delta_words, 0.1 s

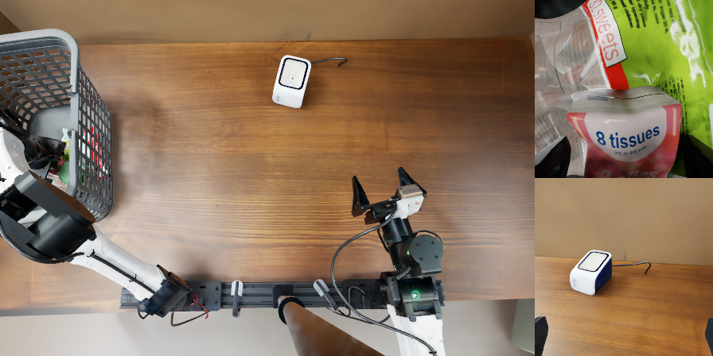R 243 700 222, -19 4 98, 98 3 19, 104. L -550 812 288, -16 98 11, 24 -7 97, 70. Camera 893, 0 95 30, 100 0 0

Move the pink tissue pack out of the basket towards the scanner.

R tipaway 0 L right 0 close 10
